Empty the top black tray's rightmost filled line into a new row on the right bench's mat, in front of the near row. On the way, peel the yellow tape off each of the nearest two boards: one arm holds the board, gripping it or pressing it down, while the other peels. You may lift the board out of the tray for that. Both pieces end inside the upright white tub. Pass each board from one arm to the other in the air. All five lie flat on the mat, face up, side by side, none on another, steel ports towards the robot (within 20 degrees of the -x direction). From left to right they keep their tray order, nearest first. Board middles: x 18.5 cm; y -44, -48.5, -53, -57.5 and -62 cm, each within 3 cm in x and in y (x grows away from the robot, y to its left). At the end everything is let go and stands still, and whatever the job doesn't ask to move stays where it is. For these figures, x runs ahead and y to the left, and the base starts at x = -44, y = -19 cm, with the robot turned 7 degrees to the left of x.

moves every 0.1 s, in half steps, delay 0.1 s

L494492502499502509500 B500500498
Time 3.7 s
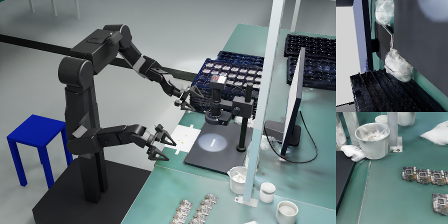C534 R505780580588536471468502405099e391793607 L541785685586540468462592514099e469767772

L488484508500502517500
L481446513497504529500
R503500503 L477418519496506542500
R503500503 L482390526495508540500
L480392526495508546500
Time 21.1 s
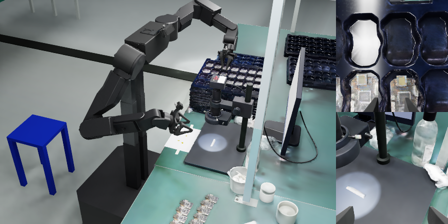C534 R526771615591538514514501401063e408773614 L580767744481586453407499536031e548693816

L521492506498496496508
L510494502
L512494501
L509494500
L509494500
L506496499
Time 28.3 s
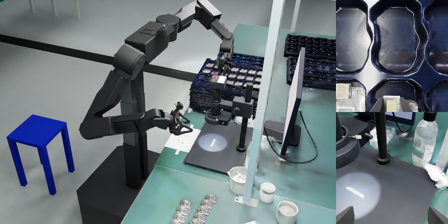C534 R527771615591538514514501401063e408773614 L576780742484586452406501533013e550695815

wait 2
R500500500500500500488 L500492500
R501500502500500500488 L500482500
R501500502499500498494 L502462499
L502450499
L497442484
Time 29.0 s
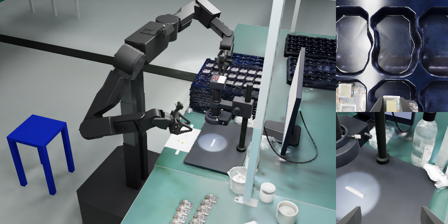C534 R527771615591538513514501401051e408773614 L576774742483586452405500533012e549694816

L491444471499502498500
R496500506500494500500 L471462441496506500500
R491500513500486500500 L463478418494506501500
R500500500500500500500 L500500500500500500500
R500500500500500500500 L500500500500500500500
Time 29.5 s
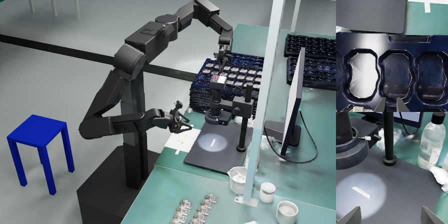C534 R526770617591538517518501402051e407772614 L571763732483584449406501533008e547693817

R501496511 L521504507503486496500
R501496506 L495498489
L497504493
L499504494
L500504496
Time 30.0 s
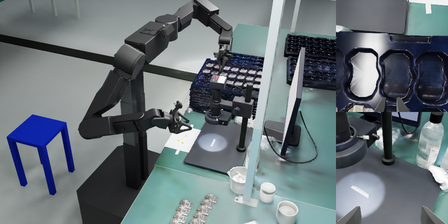C534 R526770617591537517518501402051e407772613 L573763733486584448404501529008e547693817

L498504496
L501504497
hold
hold
hold
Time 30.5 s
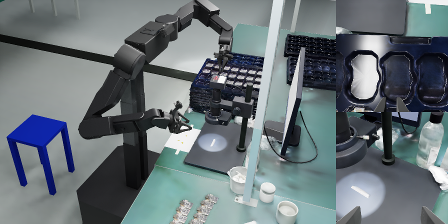C534 R526770617591537517518501402051e407772613 L573763732485584449405502530008e548693816

hold
L503504510
L503508521503502501500
L510512544503502501500
L519518562503500501500
L524520573504496500519
L522520574504498500519
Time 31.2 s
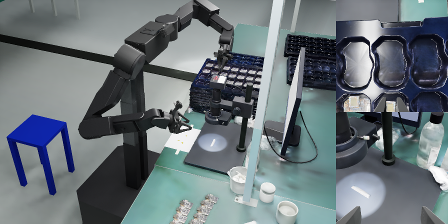C534 R526770617591537517518501402051e407772613 L574766739482585451407501536012e546693817

L517514554503496501540
L516510541503494501534
L507506523501496502521
L504504513501496502505
L500502509
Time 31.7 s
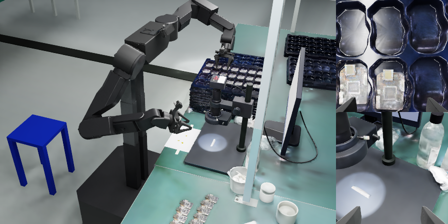C534 R526770617591537517518501402051e407772613 L577768748482587453407501537058e543693819

L502502508
L502502508
L501502506
L498502505
L500502504
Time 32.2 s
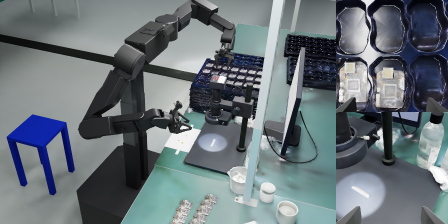C534 R526770617591537517518501402051e407772613 L577768749482587453407500537059e543693819

hold
hold
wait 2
L497506490
L497514479500502500500
L491532471500506500463
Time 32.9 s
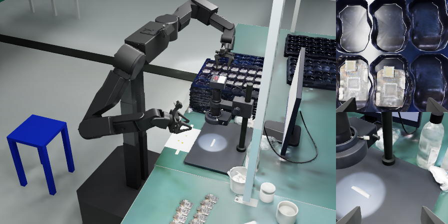C534 R526770617591537517518501402051e407772613 L578769749483586453406501535059e544693819

L489546463500510500463
L482552473502510504476
L485550483502508504500
L489538492
L491526495
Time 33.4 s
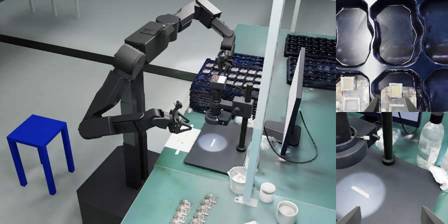C534 R526770617591537517518501402051e407772613 L577778744482586452407501537021e549694816

L494514496
L494508496
L495506498
L496506497
L496506497
L496506497
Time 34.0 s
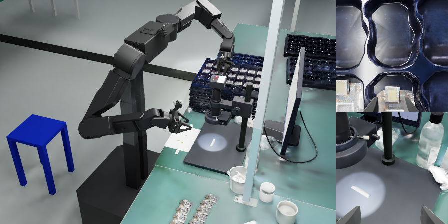C534 R526770617591537517518501402051e407772613 L576780743482586452407501537021e550695815

L496504495
hold
hold
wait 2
L500508500
L502516499
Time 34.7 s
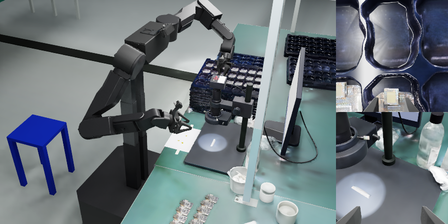C534 R526770617591537517518501402051e407772613 L576780743481586453408501538021e551695814

L497520499
L496522500
L499518503
L499516503
L502514504
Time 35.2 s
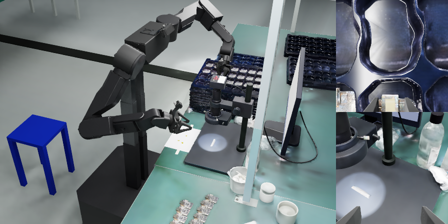C534 R526770617591537517518501402051e407772613 L576784742481586453408501539021e553696813

L502514504
L502510504
L500510504
L500508504
L500508504
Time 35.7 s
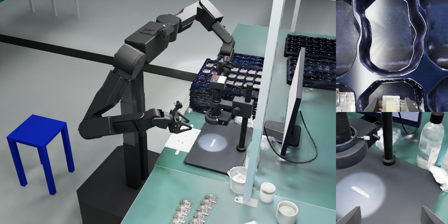C534 R526770617591537517518501402051e407772613 L576785742481586452408501539021e553696813

L500508504
L500508504
L500508504
L500508504
L500508504503500501486
L500508504503500501486
L502508504502500499491
L500508504503500501495
L500508504503498501495
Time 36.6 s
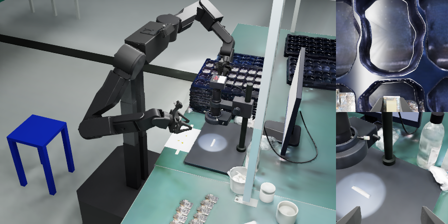C534 R526770617591537517518501402051e407772613 L576785742481586452408501539013e553696813

L500508504503498501495
L500506504
L501506502
L503498501
L502488499
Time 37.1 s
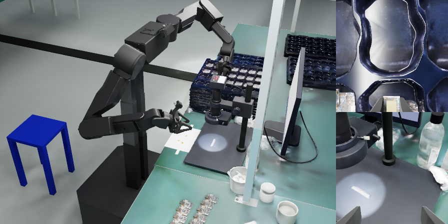C534 R526770617591537517518501402051e407772613 L576785742481586452408501539013e553696813

L505470497
L505452497
L511430495
L509416496496498495490
L502420481495498494490
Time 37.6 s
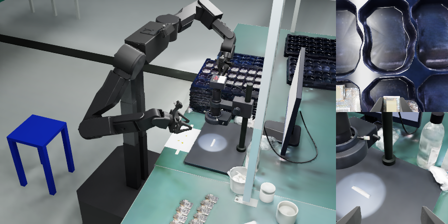C534 R526770617591537517518501402051e407772613 L575777743479587455408497539013e552695814

L494430465494498496490
R497502499500494500500 L475450439493502499490
R496502497498488501500 L466466416492502497490
R492504488495476504500 L445482391491508500490
R491506482495466504500 L432492377490510503490
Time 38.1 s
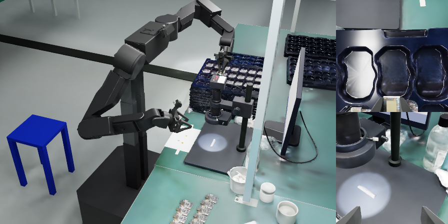C534 R525769619589537526527502404051e407769609 L572765730482586451407501536013e552693813

R487506482492458506500 L422498375492510506490
R479508499495452507500 L416506381493510508490
R468508526494450505500 L413504384493512508490
R464504544494452505500 L411506390493510508490
R460498564495450504500 L405506395492510506490
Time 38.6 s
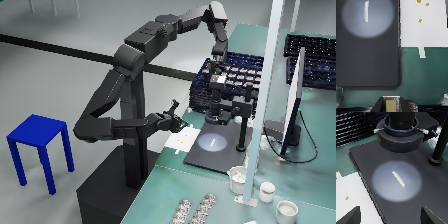C534 R517769624569541559565499424051e410755590 L558765699480582446407502538013e570696795

R460496568495448504500 L397506401493510508490
R472498571495458503500 L390504406493510508490
R485502574495466503500 L389502407492508506490
R499500576499476498500 L387502408492510506490
R511498570500486496500 L385502409492510506490
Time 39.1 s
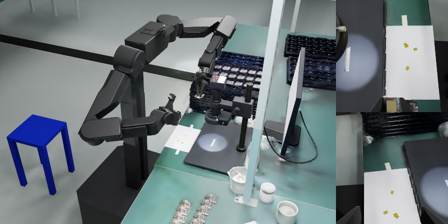C534 R510771641542547578588502452051e419751582 L536769674476578442408501539013e585707766

R516500552503494496500 L404502420491508504490
R513496536500496496500 L414500433492508506490
R511496514 L447500454495504504490
R505494511 L466498467
R504496505 L490498483
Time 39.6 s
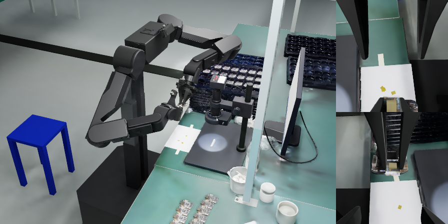C534 R511771649538546580590502456051e424757583 L516769658470574440411500545013e588721737

R504496505 L500500491
R504496505 L505500496
R504496505 L505500497
R504496503 L505498497
L505498497
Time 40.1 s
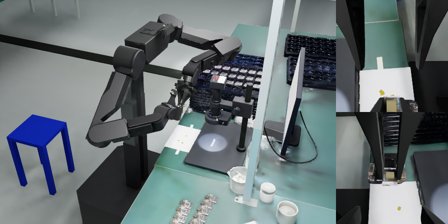C534 R512771650539546580590501456051e425758584 L515769657470574440411500545013e587722735

L505500497
L504502498
hold
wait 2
R503502507
R506502513
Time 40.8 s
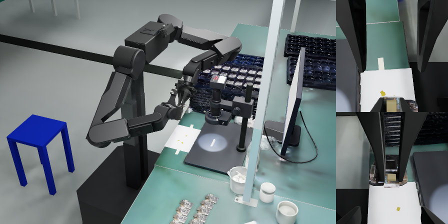C534 R512771650539546580590500456051e425758584 L515769656470574440410500544013e587722735

R509502527
R509506533
R509504538
R509504533
R507502523
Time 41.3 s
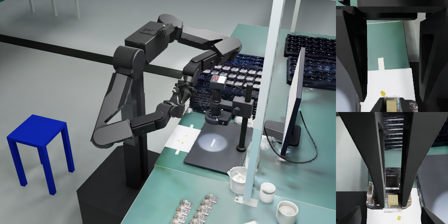C534 R515772656539546580590500456051e429763587 L515769656470574440410500544013e587722735

R505502515
R501502506
hold
hold
hold
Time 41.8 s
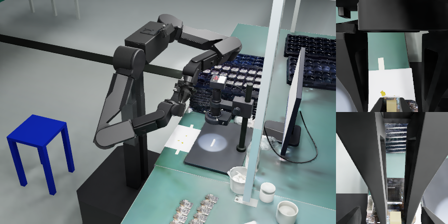C534 R515772659539546580590500456051e431766588 L515769656470574440410500544013e587722735

R499502498502500499460
R500502500502500499460
R499504498501502502462
R499504498501502502464
R498502501501500502464
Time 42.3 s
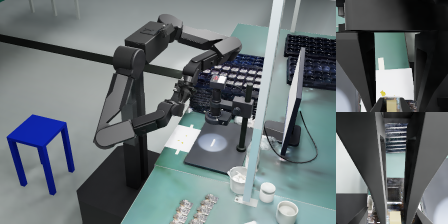C534 R515772659539546580590500456037e431766588 L515769656470574440410500544013e587722735

R498502501501500502464
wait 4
L500500500500500500514
hold
hold
L500500500500500500492
L500500500500500500491
